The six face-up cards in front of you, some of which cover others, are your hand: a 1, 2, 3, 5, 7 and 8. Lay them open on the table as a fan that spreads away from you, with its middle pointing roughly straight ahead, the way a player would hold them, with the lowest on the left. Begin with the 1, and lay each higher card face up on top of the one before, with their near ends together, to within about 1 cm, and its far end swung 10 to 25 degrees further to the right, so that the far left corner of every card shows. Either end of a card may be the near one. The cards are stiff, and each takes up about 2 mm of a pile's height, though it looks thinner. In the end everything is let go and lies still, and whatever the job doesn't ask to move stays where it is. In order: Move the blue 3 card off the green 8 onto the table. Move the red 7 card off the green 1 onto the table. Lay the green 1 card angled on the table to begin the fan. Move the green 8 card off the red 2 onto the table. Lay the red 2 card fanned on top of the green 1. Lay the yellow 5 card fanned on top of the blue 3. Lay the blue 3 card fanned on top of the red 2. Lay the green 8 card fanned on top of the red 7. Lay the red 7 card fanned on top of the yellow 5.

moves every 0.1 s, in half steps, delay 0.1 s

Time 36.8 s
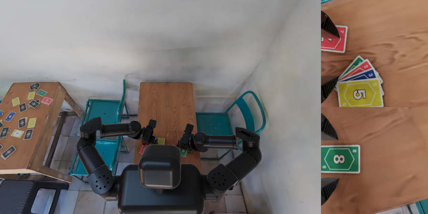C559 R533804342500600500594500466064e609713316 L471804349500600500596500471064e396711330

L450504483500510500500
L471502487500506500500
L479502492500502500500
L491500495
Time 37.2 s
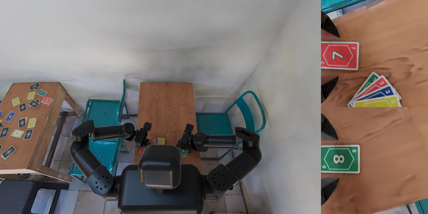C559 R533804342500600500594500466064e609712316 L462805345500600500594500465064e389710325

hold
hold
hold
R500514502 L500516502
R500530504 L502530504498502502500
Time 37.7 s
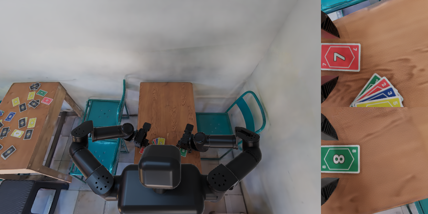C559 R533805343500600500594500466064e608712316 L461805345500600501594500465064e389710325

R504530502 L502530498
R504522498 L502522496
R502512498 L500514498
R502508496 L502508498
